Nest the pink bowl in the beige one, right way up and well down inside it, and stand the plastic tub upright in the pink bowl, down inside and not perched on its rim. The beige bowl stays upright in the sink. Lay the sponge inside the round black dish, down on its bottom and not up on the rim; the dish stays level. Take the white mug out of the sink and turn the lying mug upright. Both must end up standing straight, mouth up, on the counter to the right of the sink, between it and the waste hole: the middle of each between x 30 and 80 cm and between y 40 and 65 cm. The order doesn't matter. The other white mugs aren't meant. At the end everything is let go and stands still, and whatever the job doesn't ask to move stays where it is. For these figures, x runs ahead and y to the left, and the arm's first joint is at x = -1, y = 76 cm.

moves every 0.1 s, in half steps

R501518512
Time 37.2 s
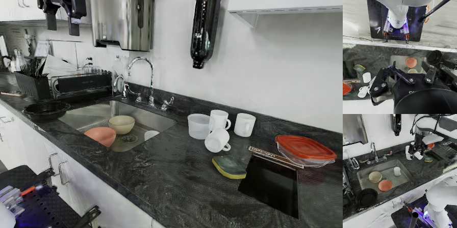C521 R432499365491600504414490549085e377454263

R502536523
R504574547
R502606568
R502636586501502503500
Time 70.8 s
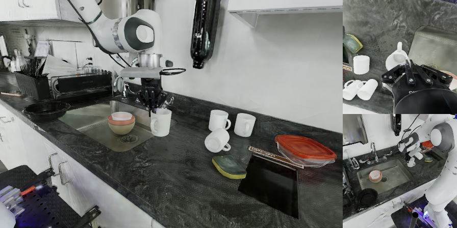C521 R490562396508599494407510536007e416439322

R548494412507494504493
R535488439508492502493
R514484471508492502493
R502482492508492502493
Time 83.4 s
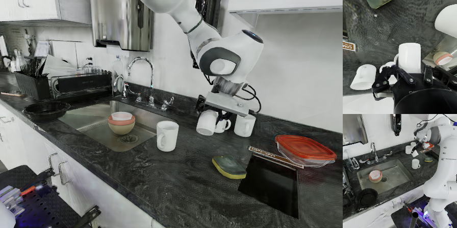C521 R543567406485589544403479510069e455460330

R513486457572472489490
R514486462573472488490
R506486470575472488490
R503484477576470491490
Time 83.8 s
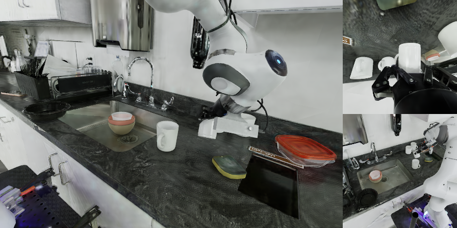C521 R542566399480570568402484488069e458460319

R503488481578470492490
R506488483578470492490
R513488488569476492490
R521486495560482492490
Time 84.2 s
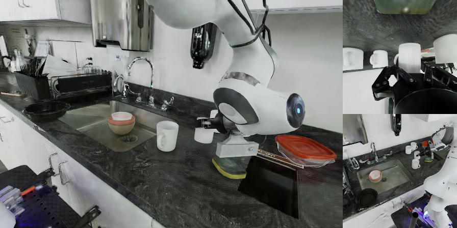C521 R537567395469547583405493469069e464465311

R530484504543490495490
R533482510530496497490
R535480511521500499490
R535478511516502499490
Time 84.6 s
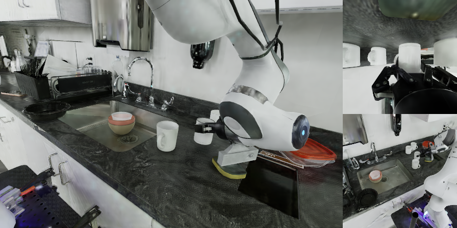C521 R537567395466539585407497464069e468469308

R533478505514504498490
R532482503513504500490
R528488498511504501490
R521496497507502499490
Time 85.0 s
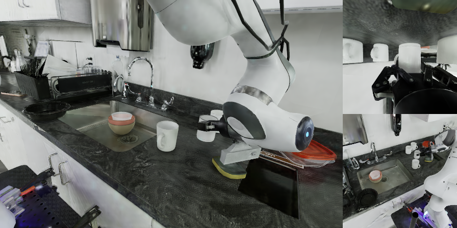C521 R540564396467535588406499465069e469470308

R513500497
R505502498
hold
hold
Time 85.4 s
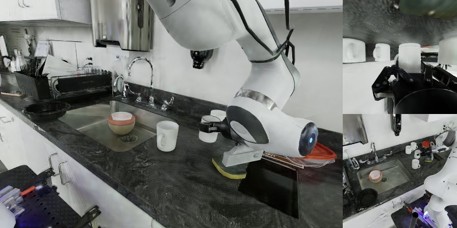C521 R542564396468533588406500465069e470472307

R496500500
R496500500
R496500500
R496500500
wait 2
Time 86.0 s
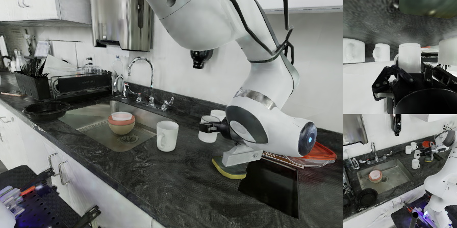C521 R541565396467534588406500465069e470472308

R499496497
R499496497
hold
hold
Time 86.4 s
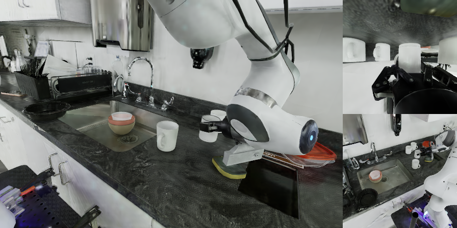C521 R542564396468534588406501465069e470471308

R496502500
R494504499
R496504500
hold
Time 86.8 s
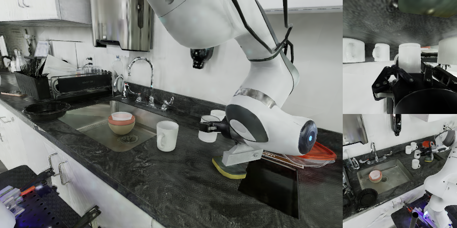C521 R541564396467534588406500465069e470471308

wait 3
R502512501
R501524503
R501532503
R503538504
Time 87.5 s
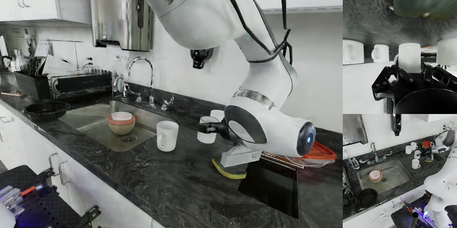C521 R540566396467535588406499465069e470471308

R506542505
R510544507
R511536505
R513528506
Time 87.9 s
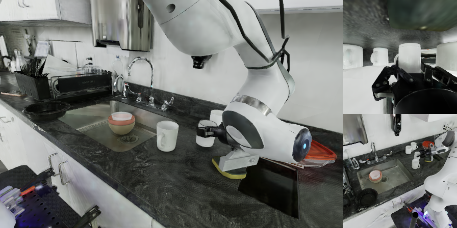C521 R539570395467535588406499465069e471473308

R514518507
R514514507
R514512507503502499516
R514512507503502499516
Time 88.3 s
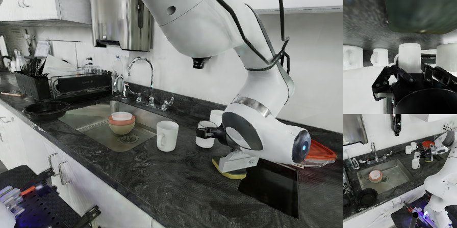C521 R540570395467535588406499465072e471473308

R514512507503500499516
R513512506501500498510
R508510506
R503510504
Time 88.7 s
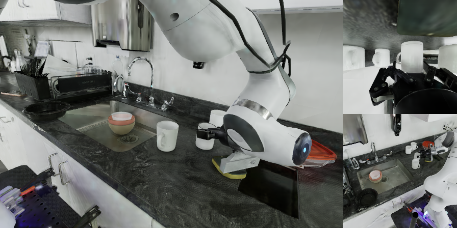C521 R541571396468534588406500466085e472475308

R500506500
hold
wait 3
R499490479
R500482460
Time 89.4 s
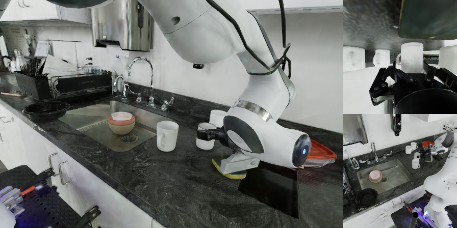C521 R542572396468534588406500466085e472475308

R501458449
R501432445
R496416449
R492412458496496503500
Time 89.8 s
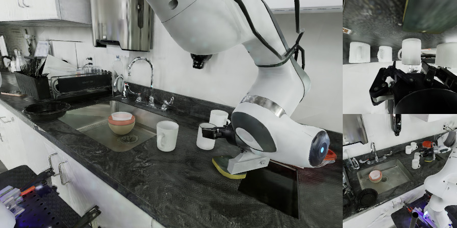C521 R545565390470534589406503467085e470472306

R492432458479500501500
R493454456463502497500
R498486436444506492500
R505510420430510487500
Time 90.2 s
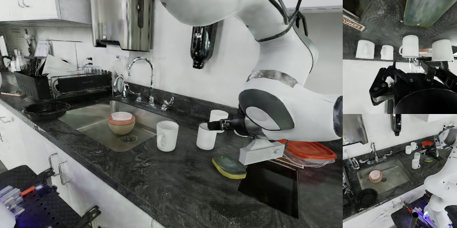C521 R548560384472549583406502467085e466466307

R510540391420514485500
R514560366419516484500
R509568370420516482500
R505568386421518483500
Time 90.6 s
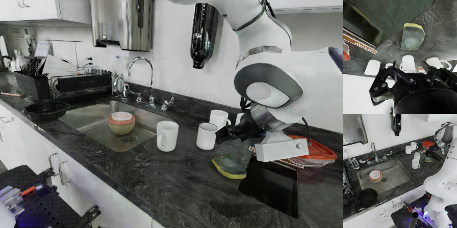C521 R554569367484580558404501471085e460460312

R496550424433516487500
R489532454445514488500
R483514476465512494500
R481502479480510499500
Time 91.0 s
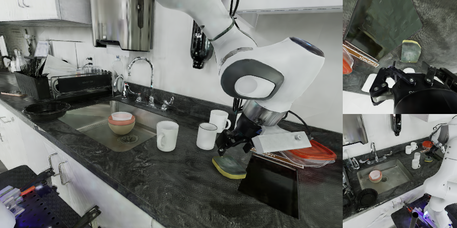C521 R555575362492593536403502474085e457458317

R482496478490508502500
R484496474494508504500
R483496476494508504500
R483496480495508502500
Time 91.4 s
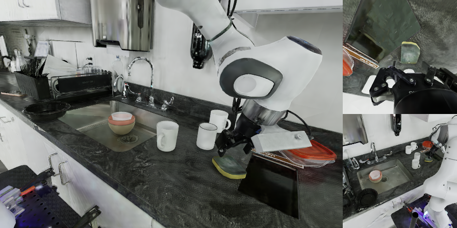C521 R555575360493594534403501476085e456457317

R482494487496506503500
R486494493
R492496498
hold
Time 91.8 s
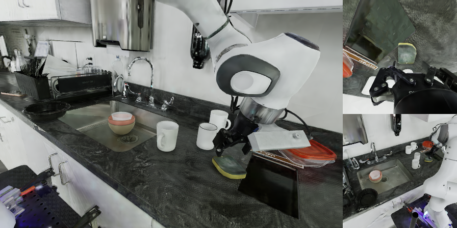C521 R553574359493594533402500478085e454456317

hold
R502504501
R504504500
R504502500
R504502500
R504502502
R504502502
R504502502
R504502502
R504520500
R505538498
R506554496
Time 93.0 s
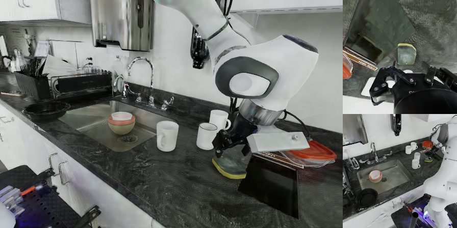C521 R553576358493594533402500479085e455456317

R506566496
R504562500
R504556502
R504534504
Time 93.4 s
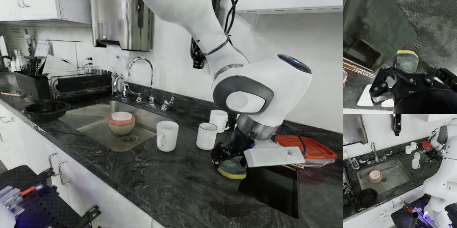C521 R553585357492595532402499480085e459459318

R504518509
R504504509505496498500
R505498512505496498500
R505498512505496498460
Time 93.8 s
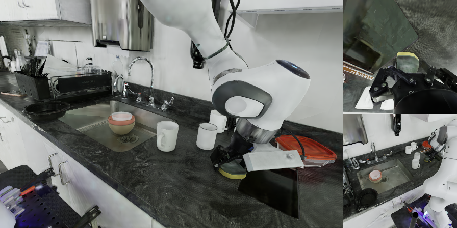C521 R553587357492595531402499479084e459460318

R505498512505498498460
R504498511505498498460
R503500508504498500460
R502502505503500499460
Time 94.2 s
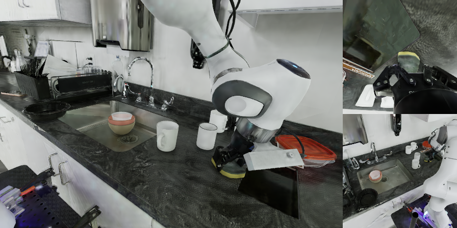C521 R553586358493594533402500478063e459460318

R501502503502500501460
R500502500500500500460
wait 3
R499484497
R496466498
R473438496
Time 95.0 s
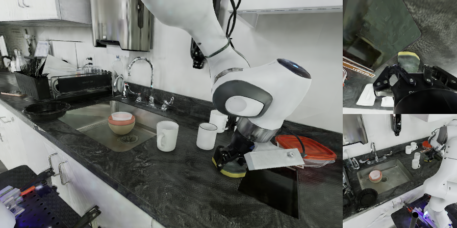C521 R554585359493594534402501478063e459460318

R445412495
R402386491499496502490
R361368486498496504490
R331366489497496505490
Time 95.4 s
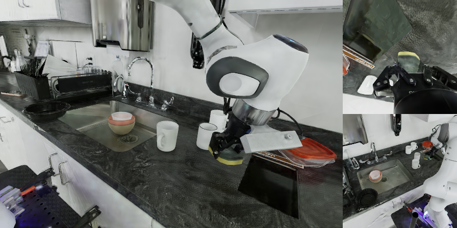C521 R547573359494594534403502476063e449452317

R314372492
R301392505498500504490
R293408520
R289426533498502504490
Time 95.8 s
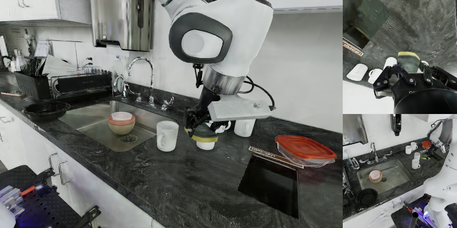C521 R525558362492594534404502472063e427441314

R289438542496504503490
R292448545496504503490
R295454547496506503490
R300460547497508501490
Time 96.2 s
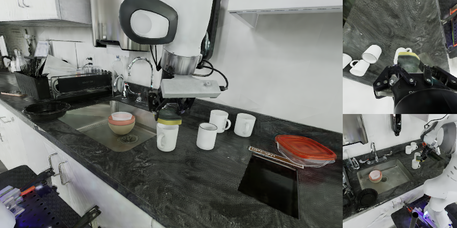C521 R498552372490594533404500471063e405437311

R303462549497508501490
R307466551498508499490
R311470551498508499490
R313472552500508500490
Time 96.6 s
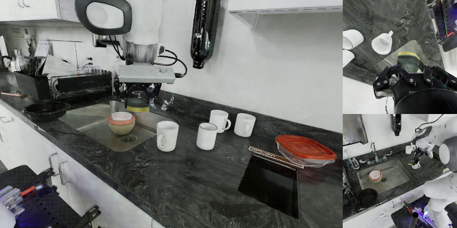C521 R472548384490594533404500470063e386439305

R318476552500508500490
R319480553500508500490
R324482553498508499490
R326486554498508499490
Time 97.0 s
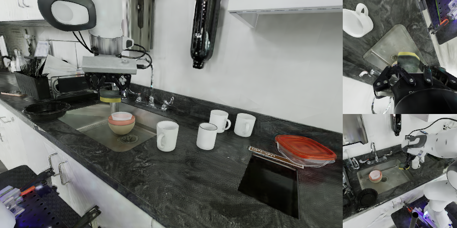C521 R447546395490594533405500470063e372443297

R331490556500508500490
R334496558500508500490
R340502561501508498490
R344508565501508498490
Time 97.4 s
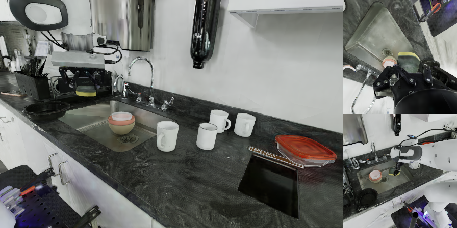C521 R421546406489594532405500470063e367447290

R345512568501506498490
R346516575e499498511
R347522582e510488534
R349532588501502503490
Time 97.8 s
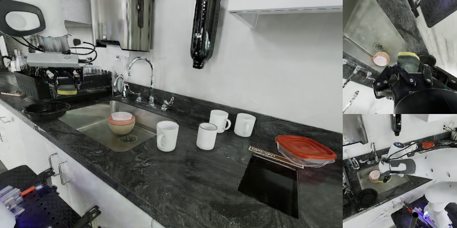C521 R398549416492594533405503469063e366447291

R348540589
R351552591499500506490
R356560596498500508490
R372566590498498508490
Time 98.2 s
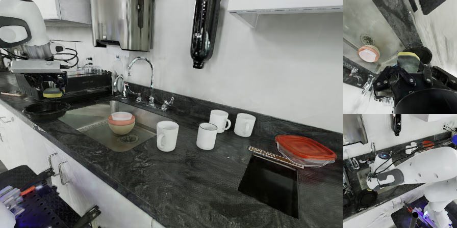C521 R376558427492594533406504466063e369444303

R391564584498498508490
R420544565500500509490
R440528553499502511490
R454518542500502509490
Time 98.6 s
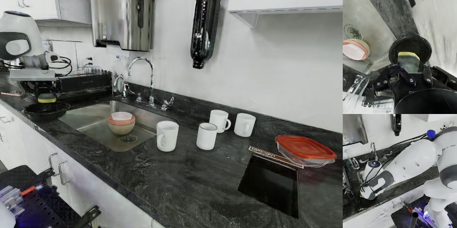C521 R364566436489594532407501464063e376442320

R472510529
R485506517
R496502509
R500500504
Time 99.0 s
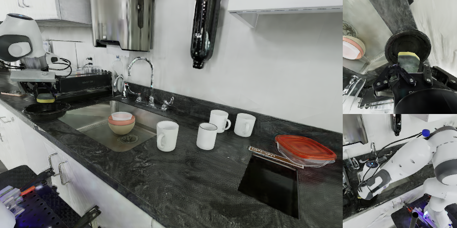C521 R360567438486594532407499463063e377443324

R503500504502506496490
R504500504502506496490
R504500502
R504502500
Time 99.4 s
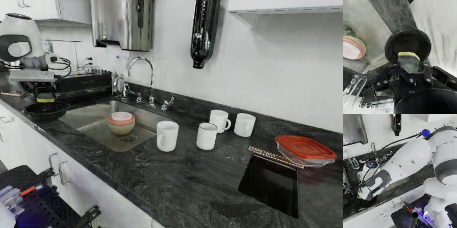C521 R360567439487594532406499465062e377443324

R504502500
R504502500
R504502500
R503502499
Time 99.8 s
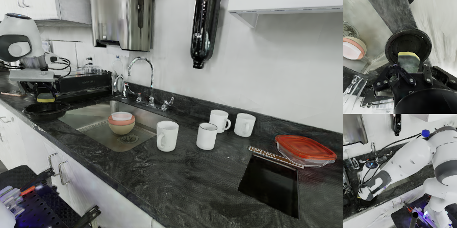C521 R361567439488594532406500465062e377443324

hold
hold
hold
hold
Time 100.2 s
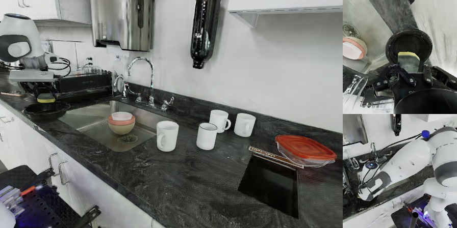C521 R361567439489594533406501465062e376443324

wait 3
R502518496
R503536495
R502562492
R504578491
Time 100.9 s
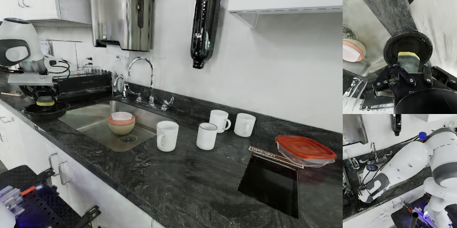C521 R360572438488594533406500467062e374444326

R506572496
R506560501
R503544508
R496534513502494501490
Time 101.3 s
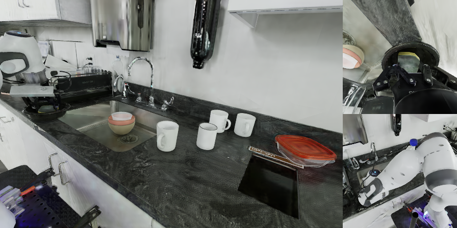C521 R362582435490594531405501468062e370448330

R494518517502494501490
R493506519504494502490
R490498520504494502490
R489494517503494504490
